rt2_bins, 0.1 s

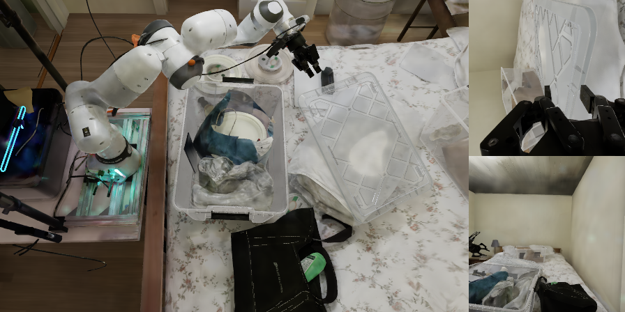R 781 256 295, 55 -70 -46, -30 35 -89, 44. Camera 442 -548 1196, 1 45 -89, 100 -4 0

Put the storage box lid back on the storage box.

0 131 125 120 128 128 128 127
